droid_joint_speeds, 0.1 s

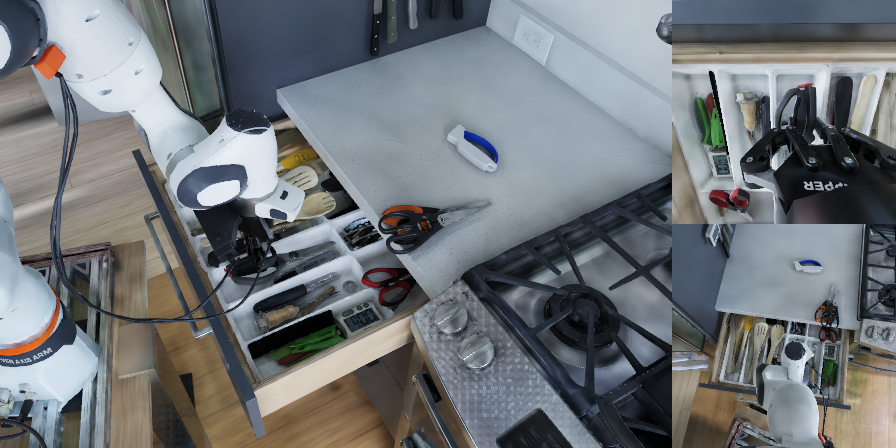R joints 11 7 8 -155 2 159 1, 365 133 -84, -7 -1 -100, -28 96 1, 39. Camera 376 -559 798, 14 64 -75, 98 -21 0

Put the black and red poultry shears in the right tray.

[0.01, 0.10, -0.02, 0.02, -0.04, 0.09, 0.02, 1.00]
